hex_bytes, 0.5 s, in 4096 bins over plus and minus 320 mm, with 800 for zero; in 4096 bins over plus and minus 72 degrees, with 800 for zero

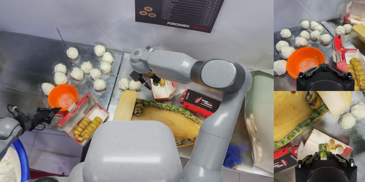R 91 1065 564, 26 95 20, -64 1 77, 18. L -391 1107 431, 46 64 61, 80 0 -60, 0. Camera 1253, -1 90 43, 100 1 0

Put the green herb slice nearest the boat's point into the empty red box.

80D7E38BE8037FF801D1E800800800800800800FFF
